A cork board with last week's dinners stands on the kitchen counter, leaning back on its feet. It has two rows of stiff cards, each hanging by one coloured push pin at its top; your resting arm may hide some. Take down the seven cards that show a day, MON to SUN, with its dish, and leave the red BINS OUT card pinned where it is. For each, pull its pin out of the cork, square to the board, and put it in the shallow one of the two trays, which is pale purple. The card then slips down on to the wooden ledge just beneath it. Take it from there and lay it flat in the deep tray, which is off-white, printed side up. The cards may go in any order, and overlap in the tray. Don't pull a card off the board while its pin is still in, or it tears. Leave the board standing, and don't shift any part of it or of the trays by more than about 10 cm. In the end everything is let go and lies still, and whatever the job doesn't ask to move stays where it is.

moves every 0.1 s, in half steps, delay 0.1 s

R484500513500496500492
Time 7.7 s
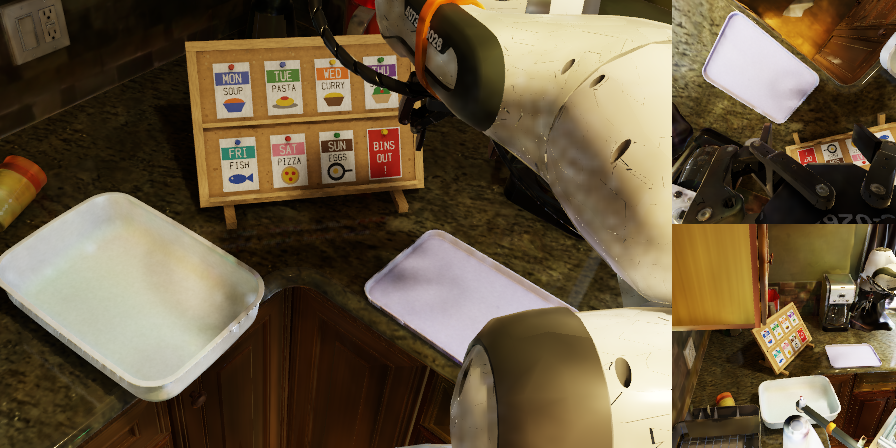C543 R544629421500599515400499507083e545566291

R469502525500492500492
R438502554506488500493
R412500579511486500500
R387500602523488500500
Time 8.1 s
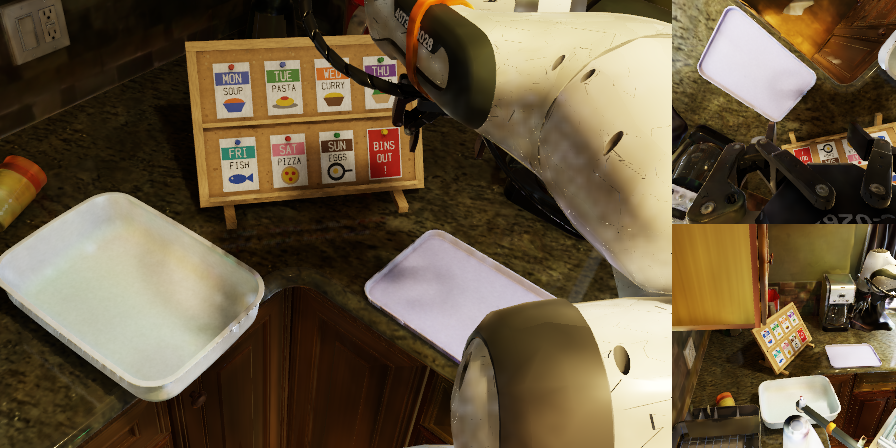C543 R540630424501599516400500503075e545566293

R371500617530492501500
R363502623534492503500
R361504625537492503500
R366504626538488504500
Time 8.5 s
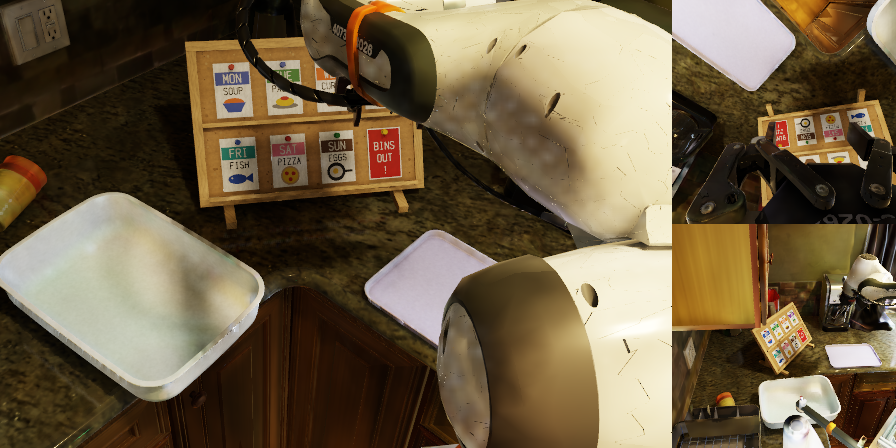C543 R522631440499595532400500497075e543564301

R369506629537486503500
R373508630538480504500
R371508634538476504500
R380512632534474506500
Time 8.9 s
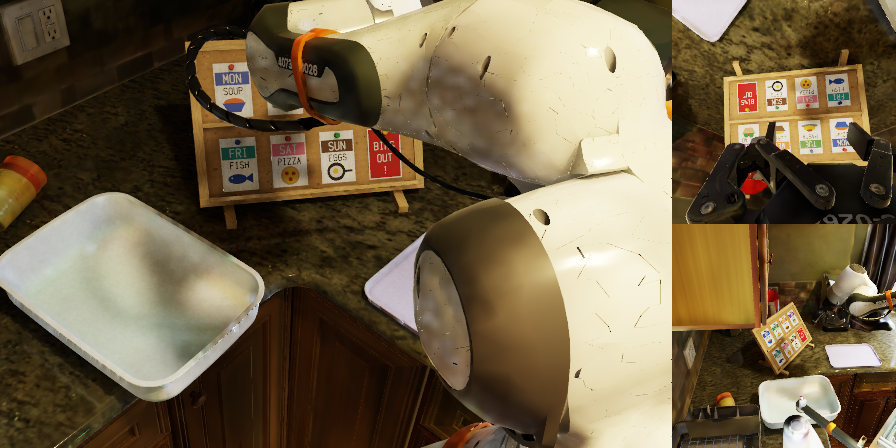C543 R502633457494586550401500488075e540563312

R387514627533474507500
R405516615524478507500
R421518605520482506500
R441514588513488504500
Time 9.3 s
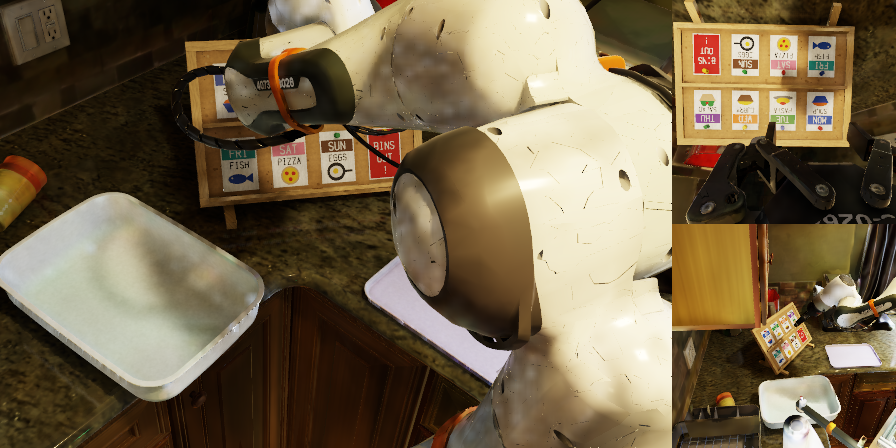C543 R487636473484578561403500475075e538563327

R455510574508492503500
R469502551506496503500
R477494534
R483488520
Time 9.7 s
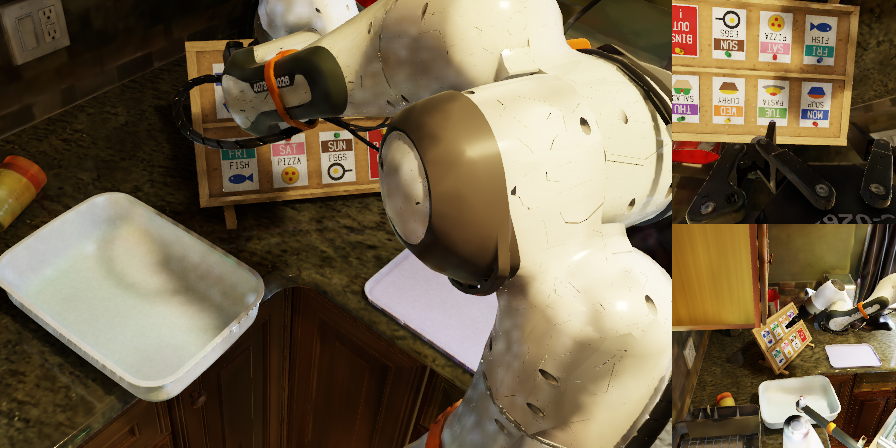C543 R482640481481575563404500471075e537566338

R487486513
R487486510
R490488510
R492490508
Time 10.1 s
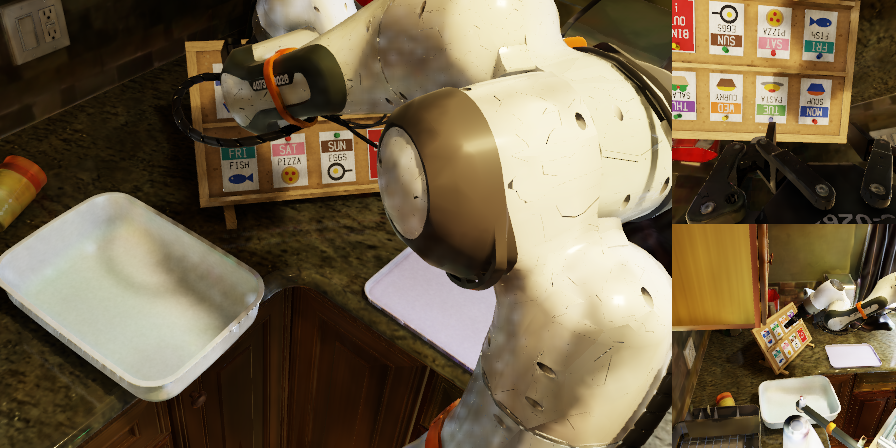C543 R481639483480575563404500471075e537566339

R494496506
R496500504
hold
hold
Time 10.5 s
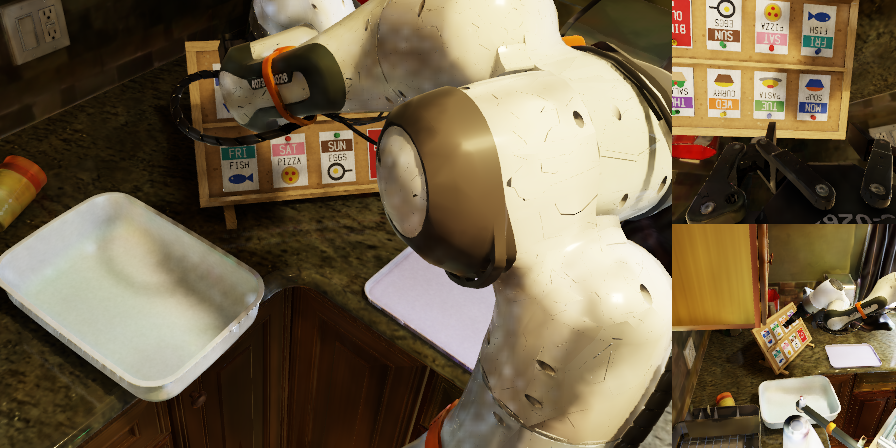C543 R480638483480574564404500471075e537566340

hold
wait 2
R489512520506510500500
R477526542511518503500
R465542566520522506500
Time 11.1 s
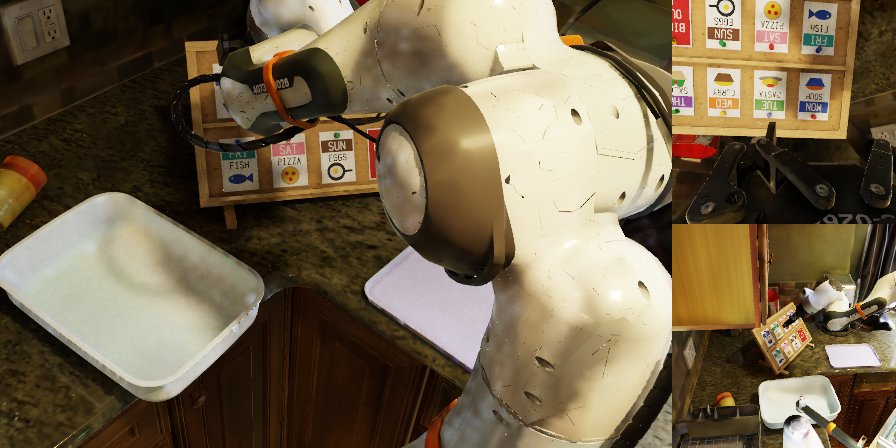C543 R480638484481574565404500472075e537566340

R469542562516516507500
R463548574518514507500
R473532561514510506500
R469528565518500507500
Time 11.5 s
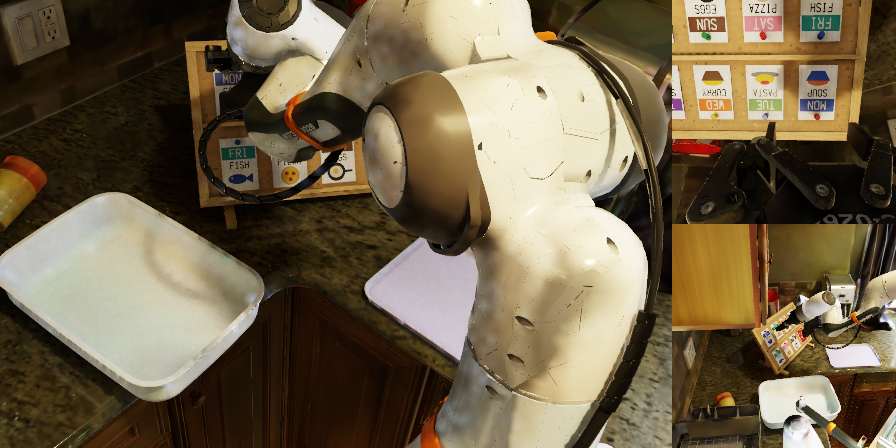C543 R475645492487567573402501481075e535571351

R465528569521492507500
R470526566518492504500
R476526561511494503500
R480514545507496501500
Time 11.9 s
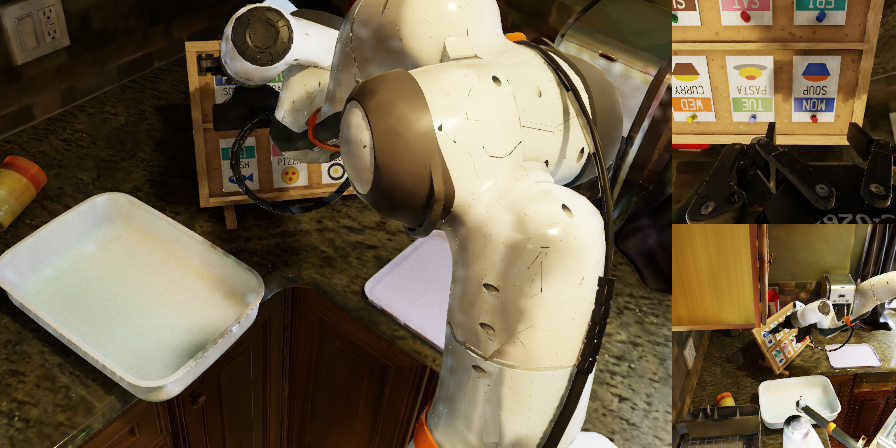C543 R471650499483560578402500479075e532575358

R487500530
R494492517
R500488511
R504488507
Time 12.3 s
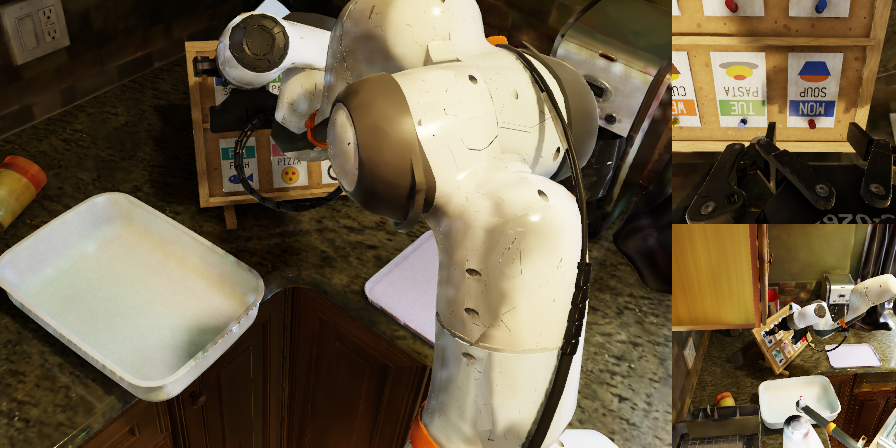C543 R468653503481558579403500477075e530579363

R506490506
R504494504
hold
hold
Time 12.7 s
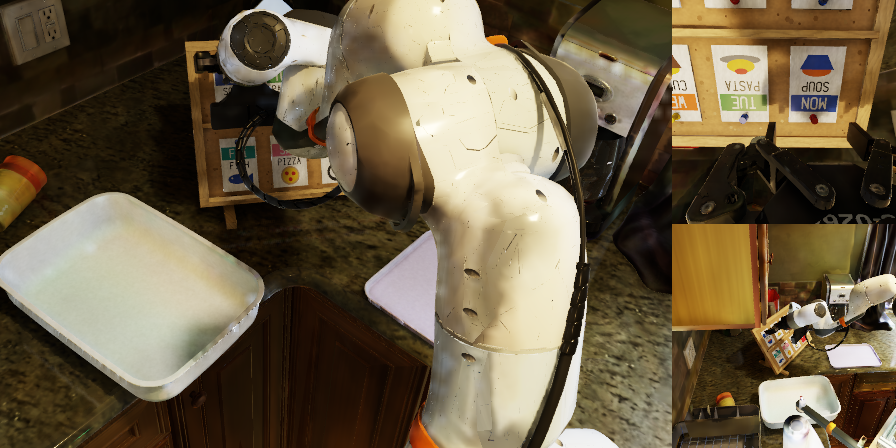C543 R468651504481557580403500477075e530579363

hold
hold
R492512511500500500461
R483522523500500500461
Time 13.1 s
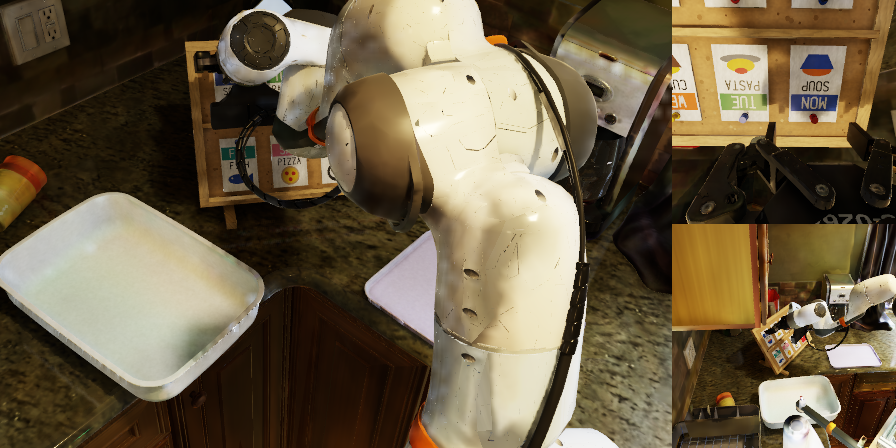C543 R468651504481557580403500477074e530579364

R484526527500500500463
R486524528500502500473
R492516523500502500465
R496506516500502500474
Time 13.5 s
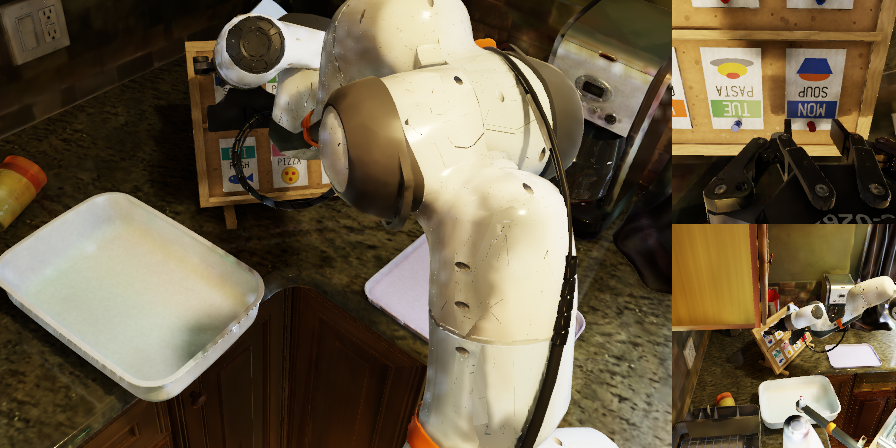C543 R466655507481557580403500477039e528582366

R499500510500502500484
R501498507500502500493
R501500504
R501502504
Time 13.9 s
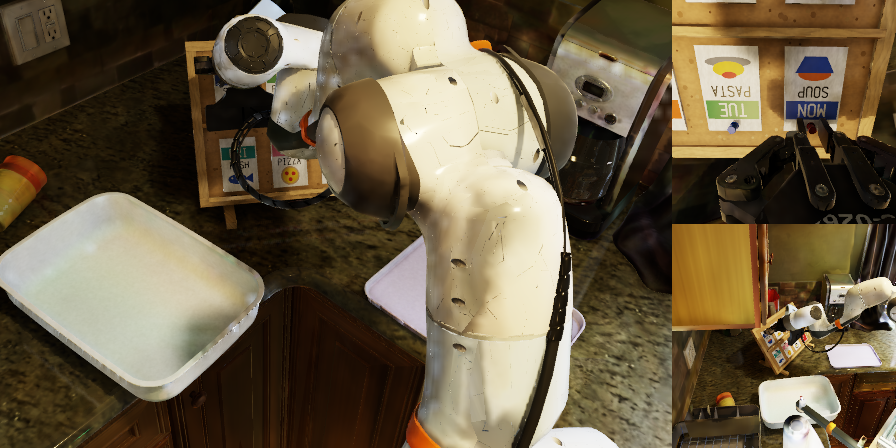C543 R465655508481557580403500477018e528583367

R503502503
hold
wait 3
R500500500499500499482
R500502500499500499482
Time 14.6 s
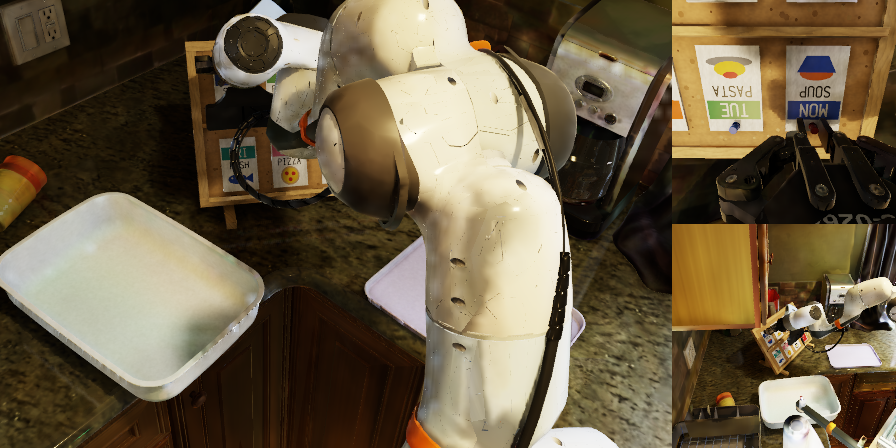C543 R466655509482557580402500478017e528583368

R499502499499498499485
R504500501500498497492
R503500497500502497492
R501498493500506494492
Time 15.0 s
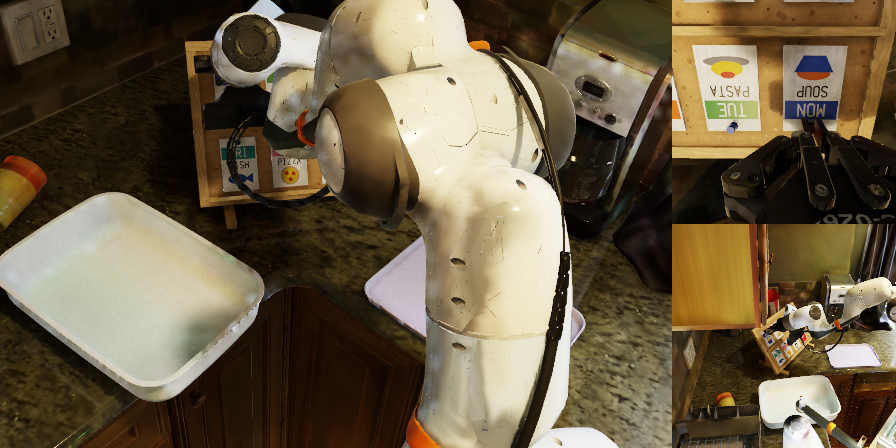C543 R465655508482558580402500478008e528583368

R501496490501506496492
R503494486
R504494484
R504492482
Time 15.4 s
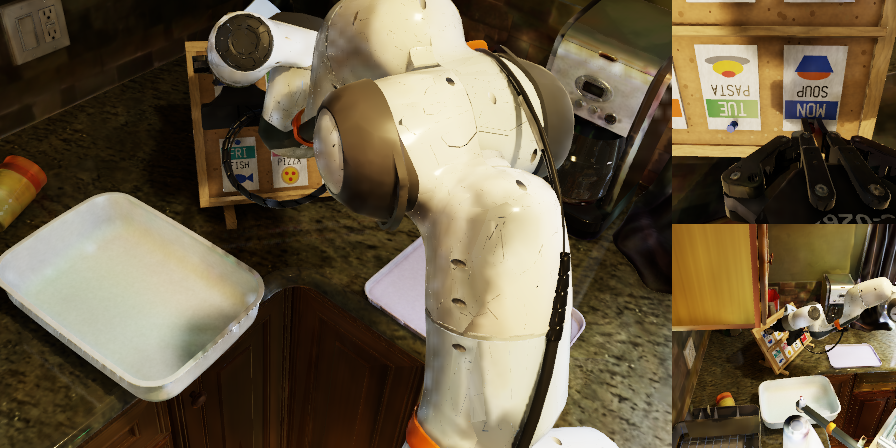C543 R465655508484558580402502479008e527583367

R504490479
R506490475
R507488473
R507486470
R507486470
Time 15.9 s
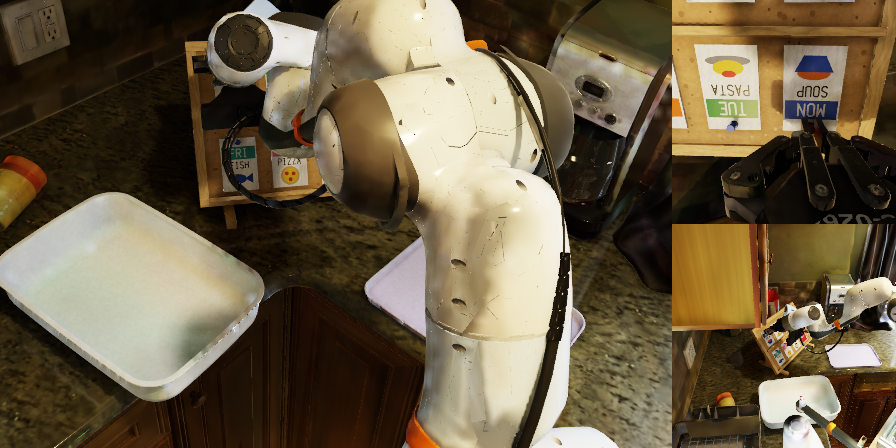C543 R465655508484558580402502479008e527583367

R507486470
R507488473
R507488473
R507490476
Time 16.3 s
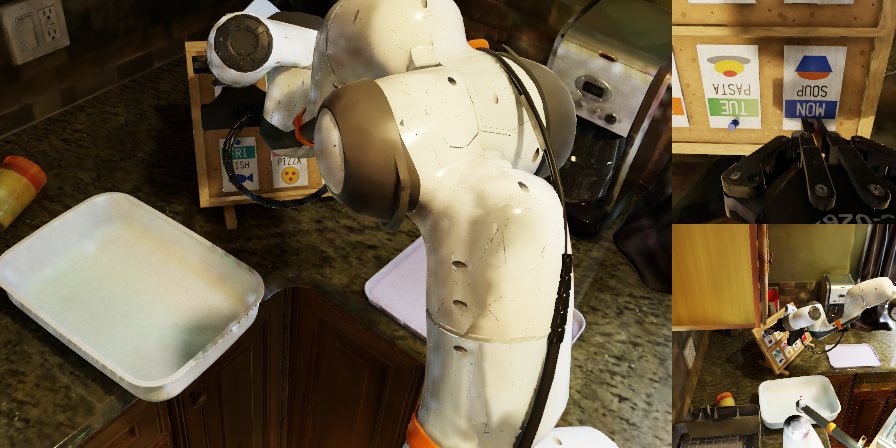C543 R465654507484557580402502480008e528582366

R504494482
R504500490
R501506499
R501508504
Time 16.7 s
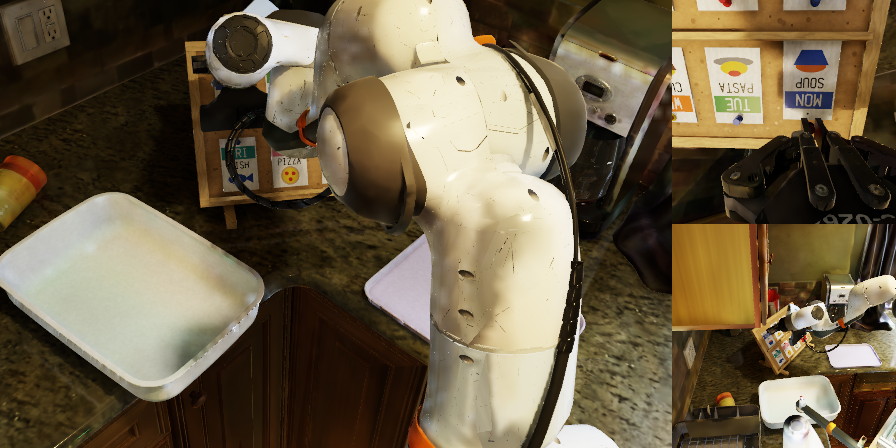C543 R466652504485557581402502480008e528579363

R499506507
R497502508
R496502507
R496502507
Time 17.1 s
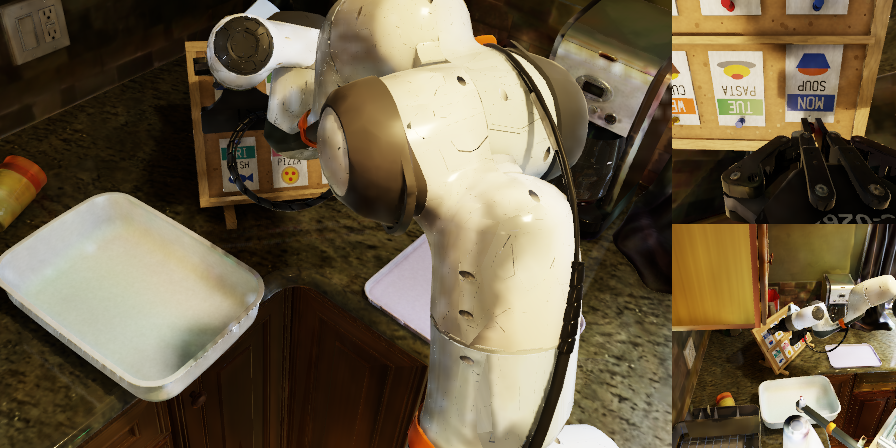C543 R467653504485558580402502481008e528579363

R496502507
R496502507
R496502507
R496500507
R496498507
R496496507
R496498504
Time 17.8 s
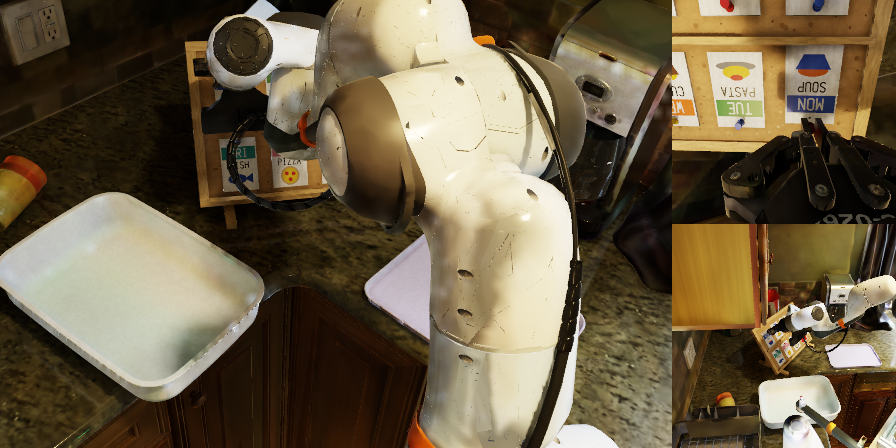C543 R466654504485558580402502481008e528580364

R497498503
hold
hold
hold
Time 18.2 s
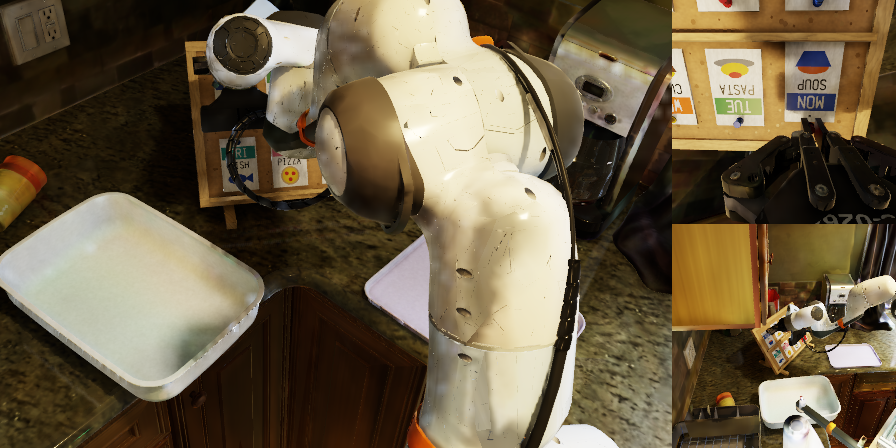C543 R466653505485557581402502481008e528580363

hold
R516492473
R532484448
R571490412493506499492
R610496381487514499492
R643510360476522499492
R663522349467530499492
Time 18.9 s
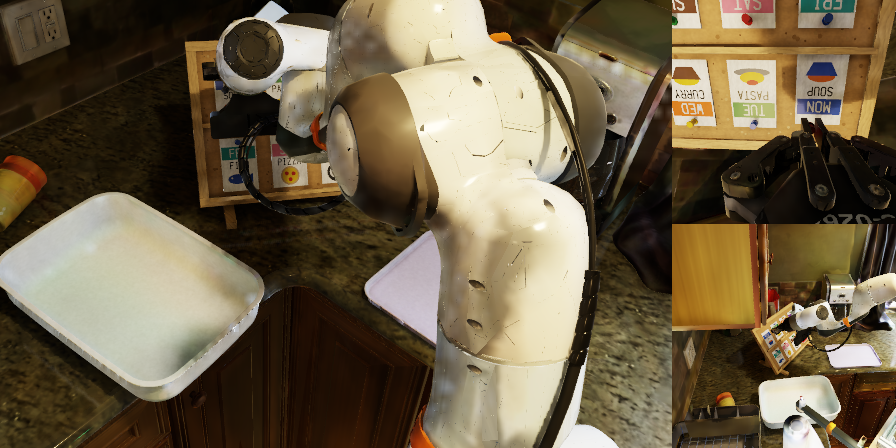C543 R473653498487559580402502483008e531576358

R672536344459534496492
R671548340455534494492
R665556340453528496492
R661560344453524499492
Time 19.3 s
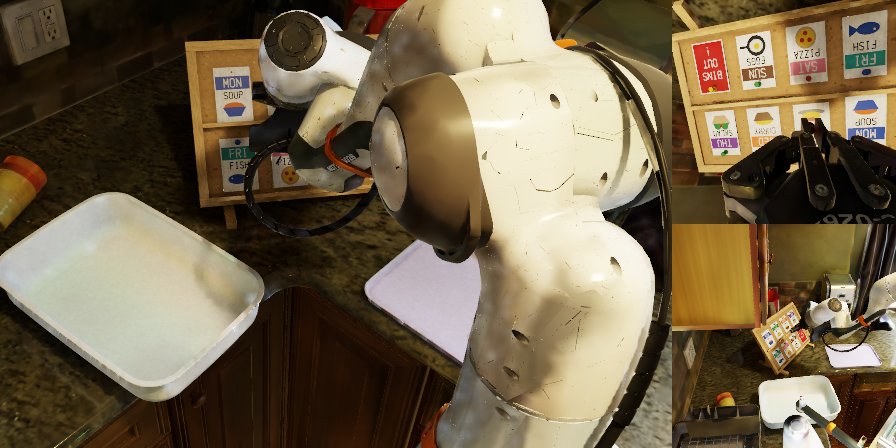C543 R496657483500573569400501499008e538568344

R660564349455520500492
R658564356455516503492
R655568361456510504492
R650568364456504507492
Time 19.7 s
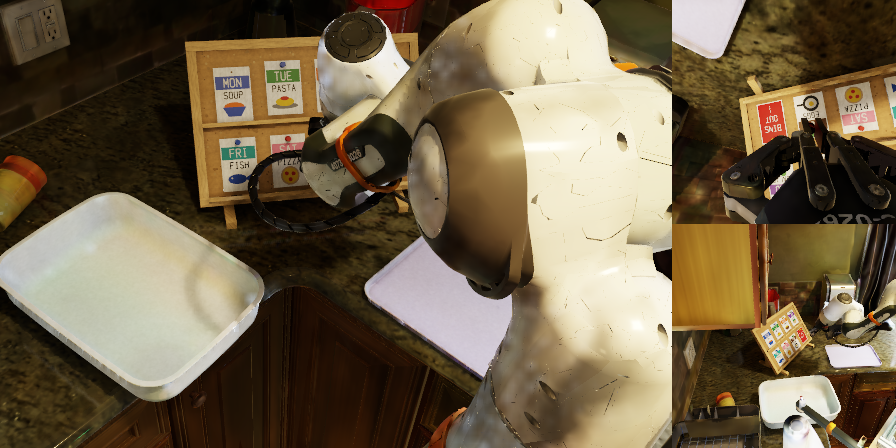C543 R520667466507586550401502511008e543564333

R646572368458500509492
R639574370458496509492
R631580377460496509492
R626584380465498510492
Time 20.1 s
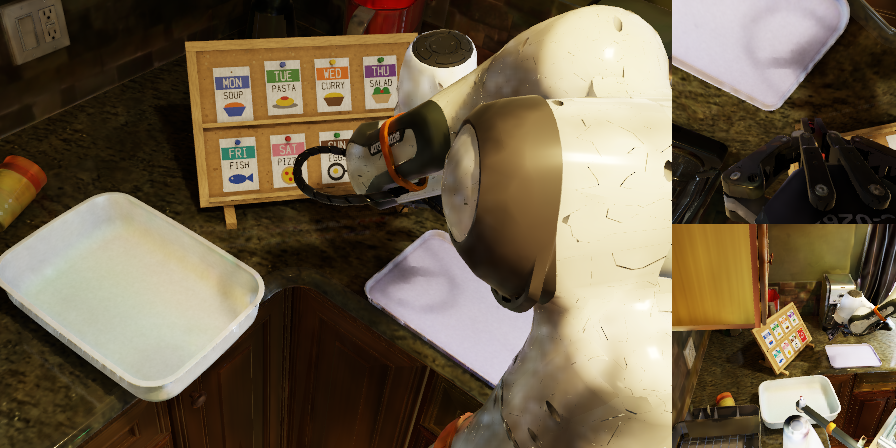C543 R544678451506595531401503512008e547563328

R614588391475506509492
R606590400484514507492
R583590417492516506492
R566588433497516506492
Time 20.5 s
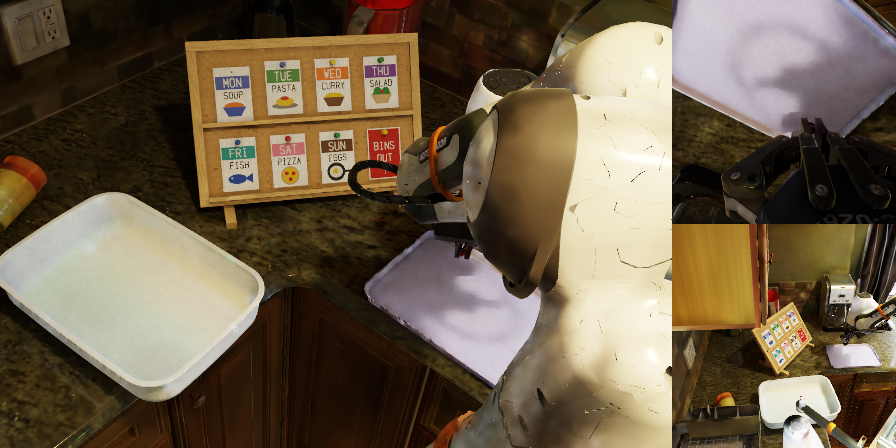C543 R563690437505598518401502516008e550564328

R541580453500512506492
R524570467500508506492
R510548479
R501528484
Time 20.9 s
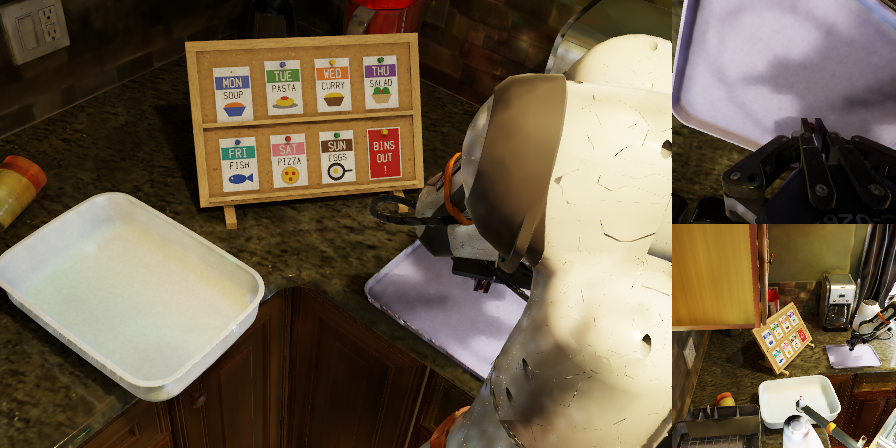C543 R571701432505599516402501522008e551564332

R499514487
R497506489
R497504489
R496504487
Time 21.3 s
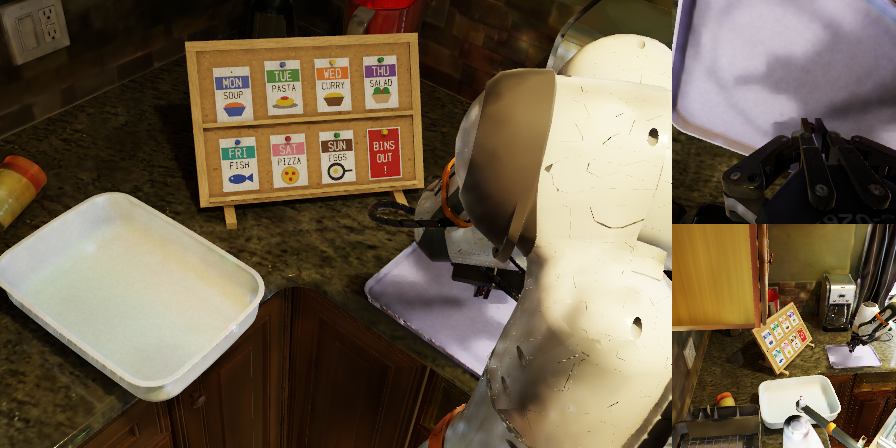C543 R571703431505599516402501522008e550565335

R496504487
R497504489
R497500492
R499498496
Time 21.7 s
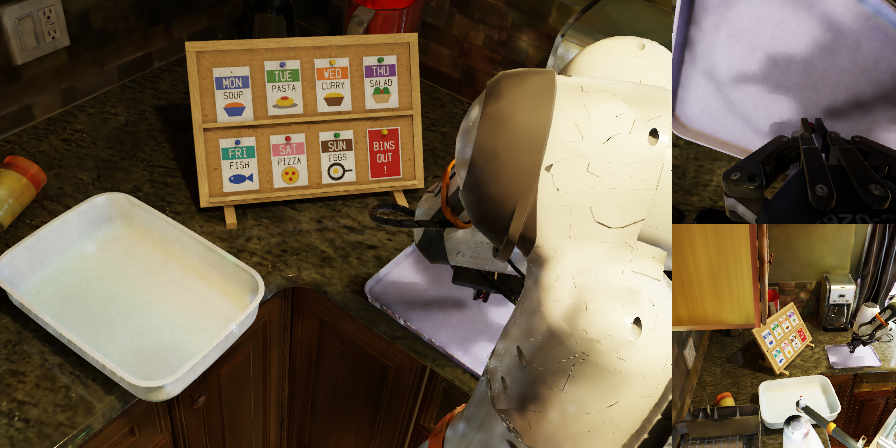C543 R571704430504599516403500522008e550565335

R499496499
R499494499
R499494499
R499496499
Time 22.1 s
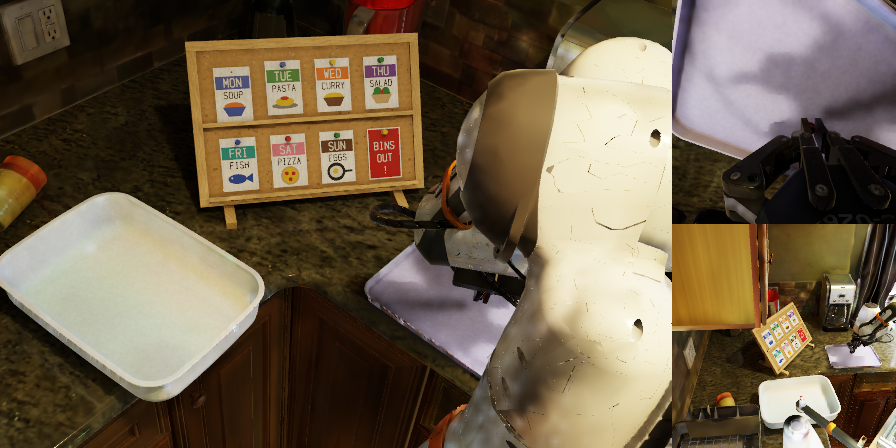C543 R571704430504599517403500523008e550565334

hold
hold
hold
hold
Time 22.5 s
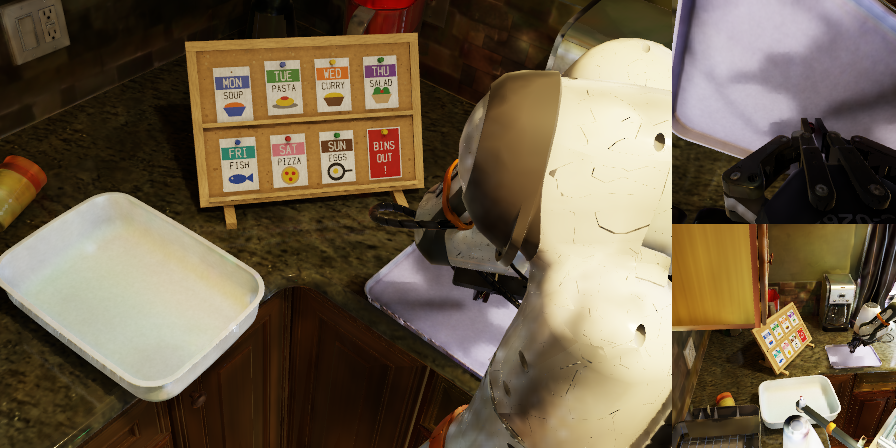C543 R571703430503598517403499523008e550564334

R500500500499500499514
R500498500499500499513
R487474507499496499513
R475450514499494499505
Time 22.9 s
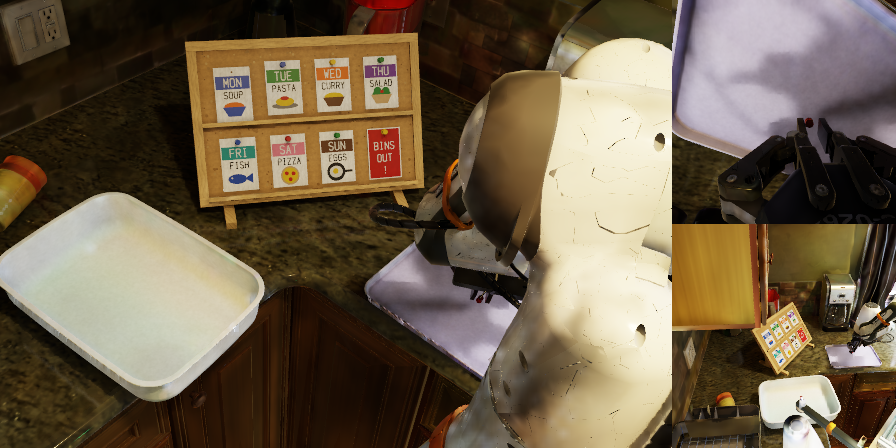C543 R571703430503598517403500522019e551564333

R441424534499486499500
R412406554499480499500
R384404571499474499540
R373410579499472499540
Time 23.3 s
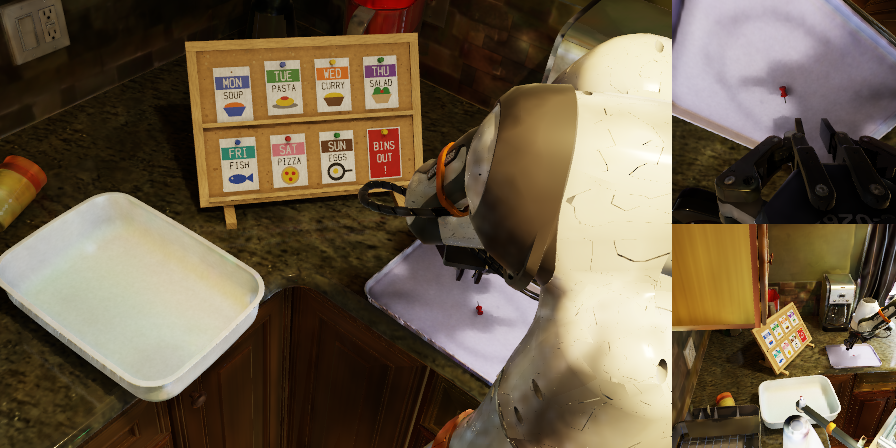C543 R562694434501598517401499513022e550564328

R367422585500470497540
R366432589503468497540
R371444589513460499533
R377456589521452501524
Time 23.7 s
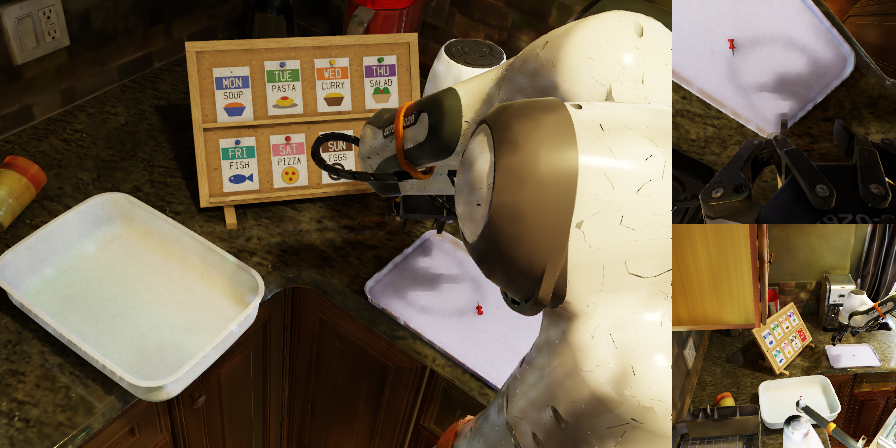C543 R542680445499598521400500496055e548563327

R383464589530450504515
R383468592535450507506
R374468598542456511500
R364466605545460514500
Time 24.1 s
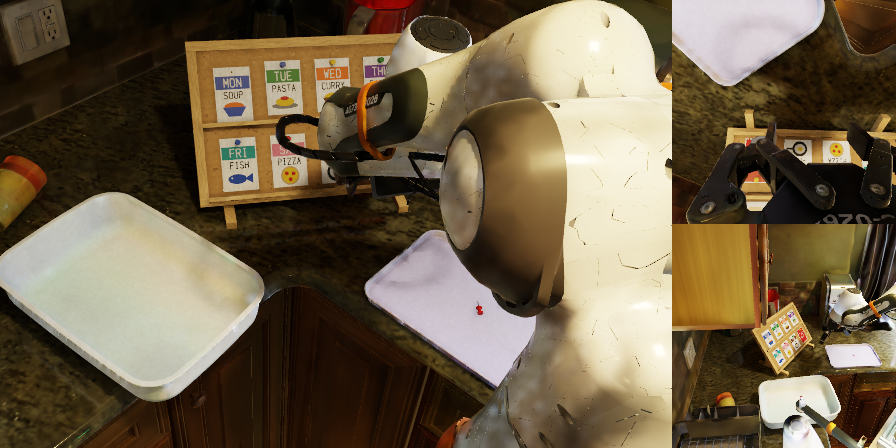C543 R523672456488593534405498470075e546563329

R359468610547476516500
R354470615547488516500
R354474620548508514500
R354480623548522514500
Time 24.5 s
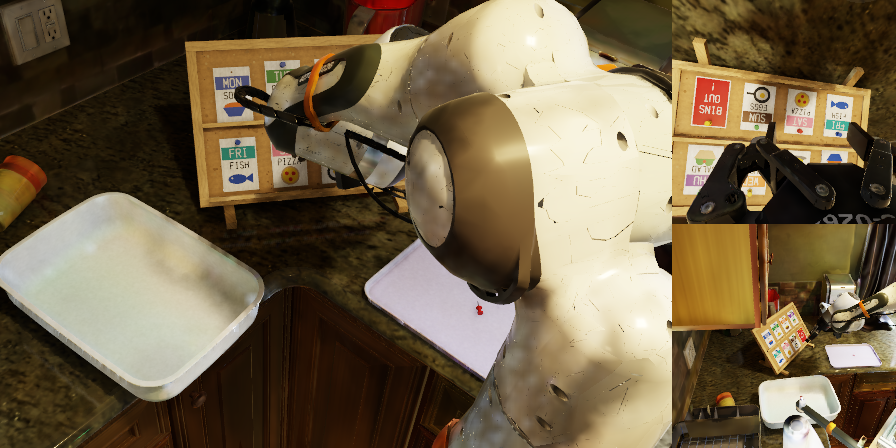C543 R503664469473580554409497458075e540565335

R357490626545534511500
R361498627542540508500
R373510630530530504500
R381514633523518500500
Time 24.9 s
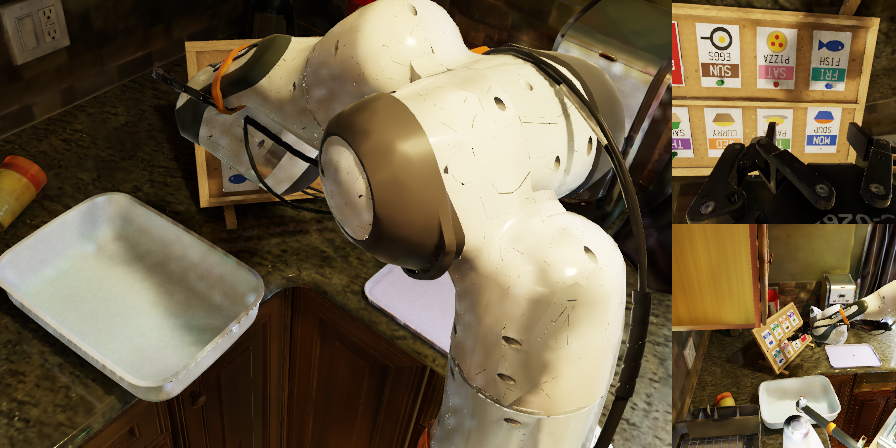C543 R485660481476565572405498470075e528570345

R407518630516510496500
R429522624513506496500
R451530603508504497500e419584555
R462534583
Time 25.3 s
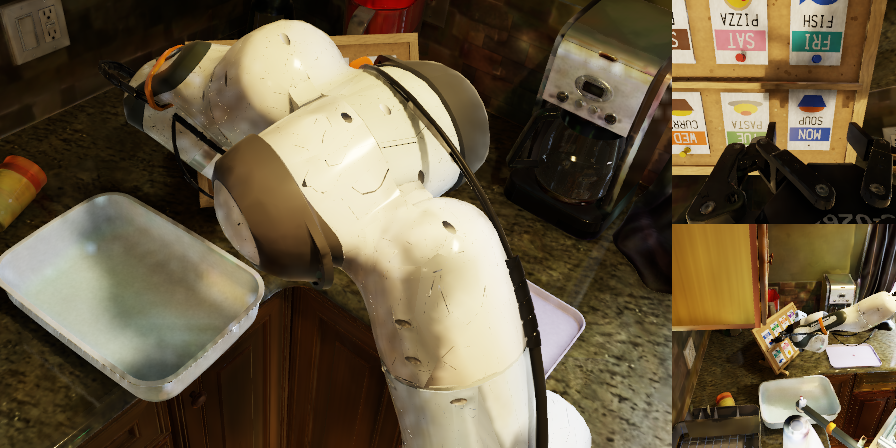C543 R469662496481559578403500476075e508581354

R473530558
R483524540
R484516527
R486512520
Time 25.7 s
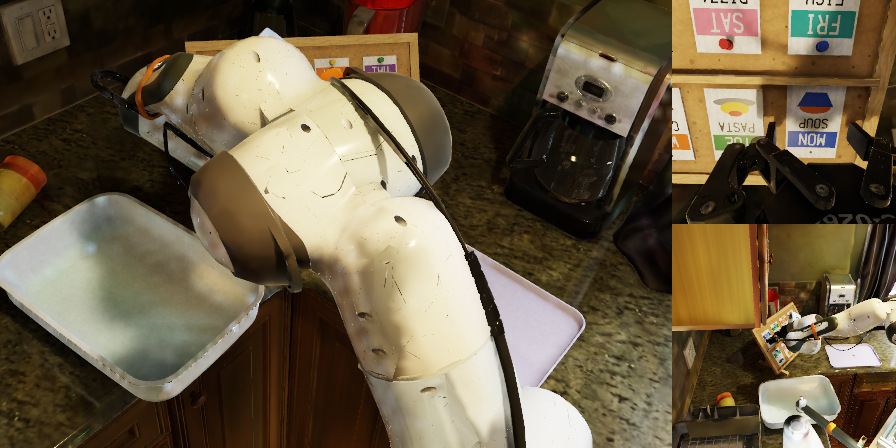C543 R467664503482557580403501477075e503587358

R486512517
R486514514
R489516514
R493514510
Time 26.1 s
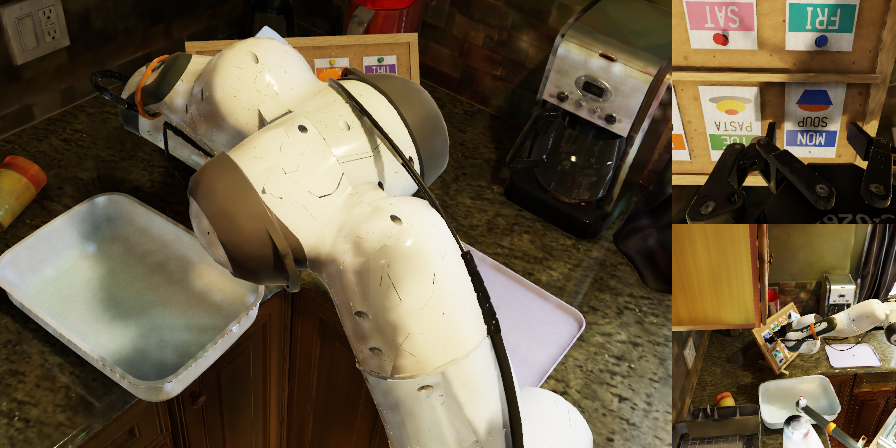C543 R466664504482557580403501477075e503588359

R494508506
R496502501
R497498500
R499496499
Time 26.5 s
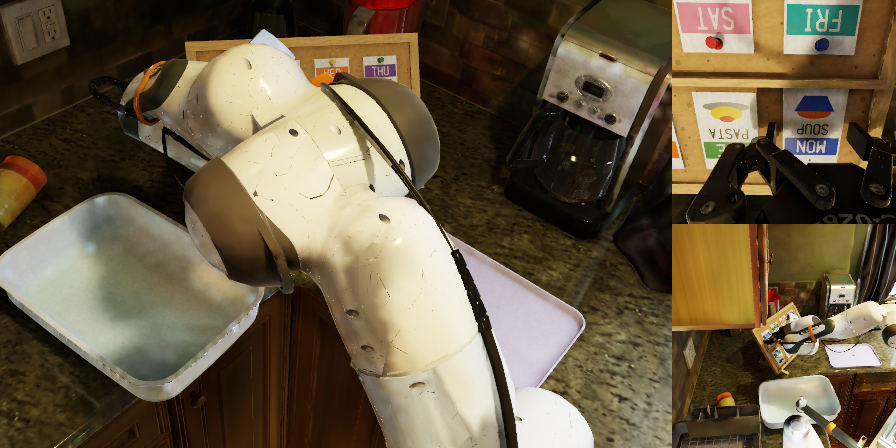C543 R466666505482558580403501478075e501590360

R500496497
R501496496
R501498496
R501498496
R501498496
R501498496
R501498496
R501498496
R501498496
R501498496
R501498496
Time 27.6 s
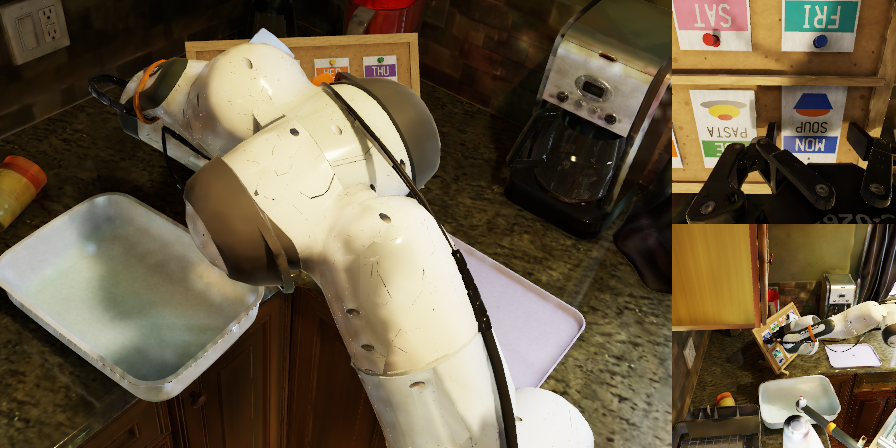C543 R465666506482557580403500477075e501590360

R503500494
R503502494
R503504494
R503502497
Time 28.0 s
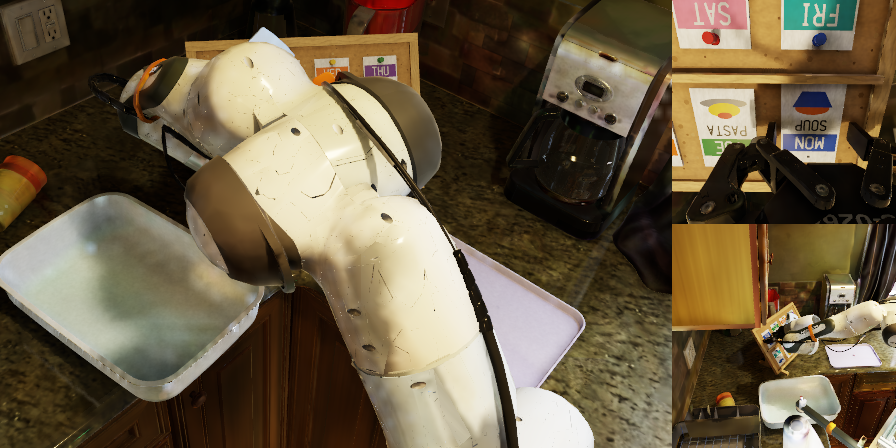C543 R465665506482557580403500477075e502590360

R503502497
hold
hold
hold
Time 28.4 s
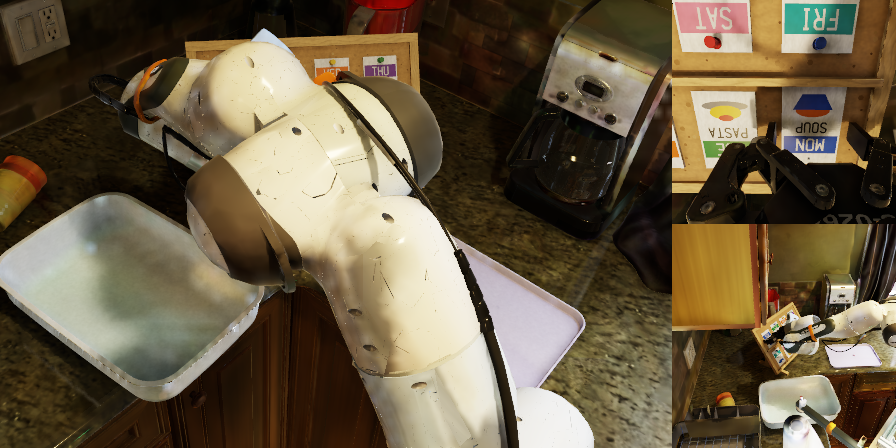C543 R466666505482558580403500478075e502590360

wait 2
R500498500500500500495
R500498500500500500495
R500500500500500500491
R500500500500500500495
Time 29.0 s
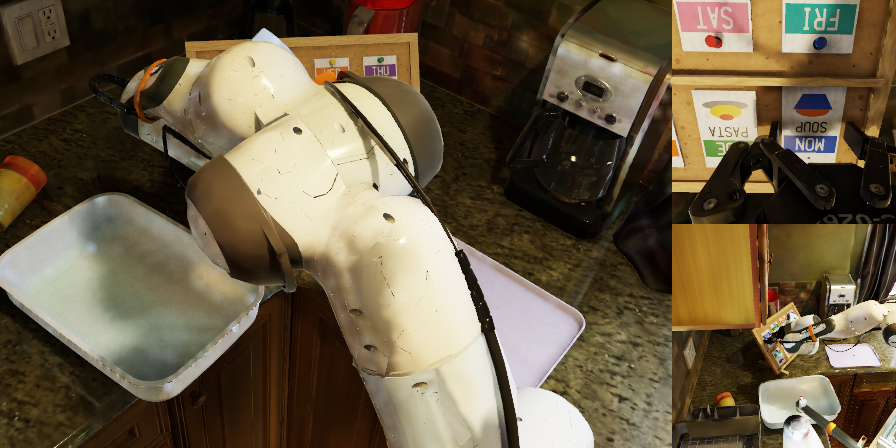C543 R466666505482558580403500477069e502590360

R500500500500500500489
R500500500500500500493
R500500500500500500460
R500500500500500500460
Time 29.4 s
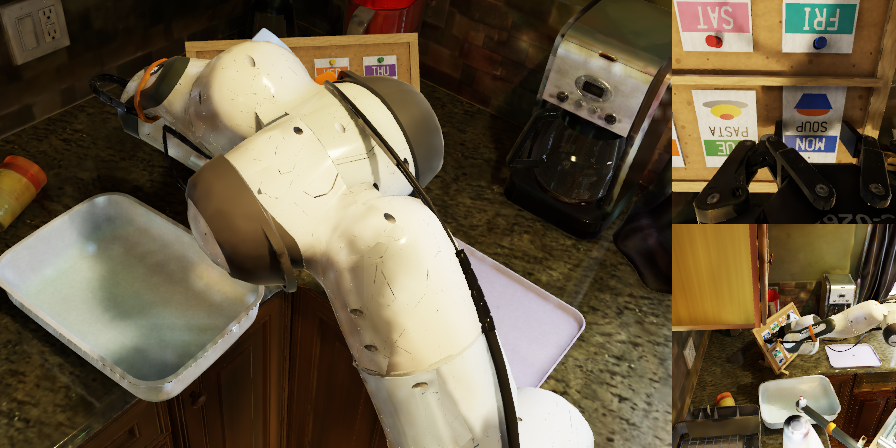C543 R466666505482558580403500477061e502589360

R500500500500500500460
R500500500500500500460
R501488487
R504476473
R503458438497494500490
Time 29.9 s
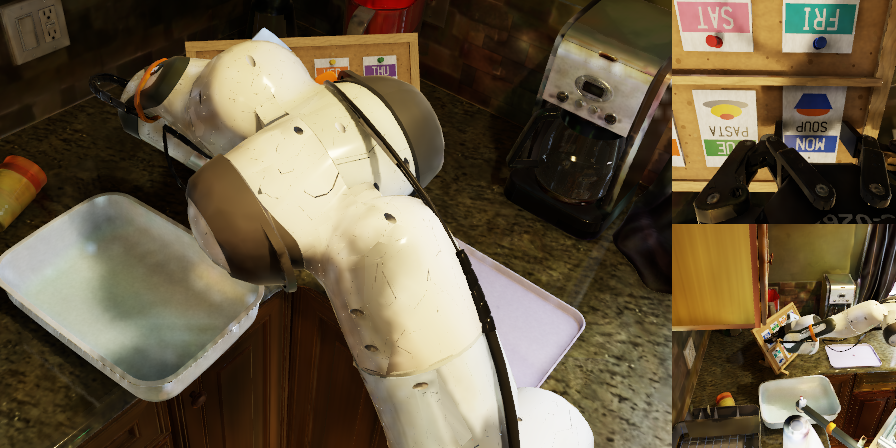C543 R466665505482558580403500477061e502589360

R500444407496488499490
R491446378483472494490
R487452363472460492490
R482472354463450489490
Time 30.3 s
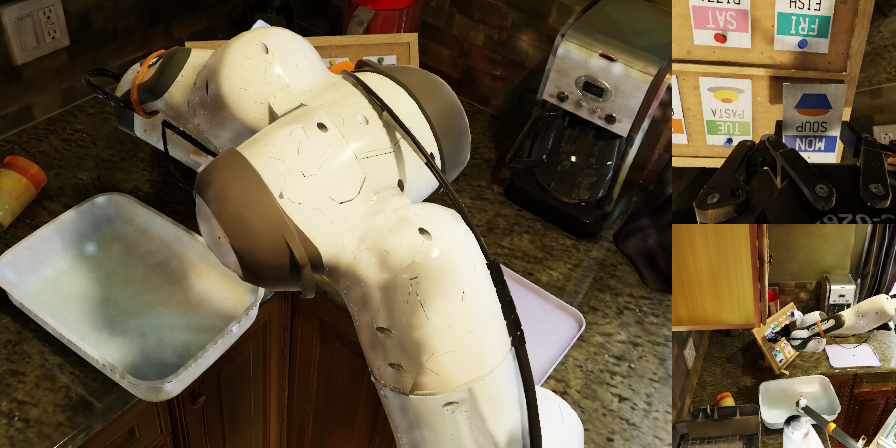C543 R464658494477560577405503469061e506581351

R482486354458448486490
R477504353455450483490
R470512354455452480490
R460524350453458476490
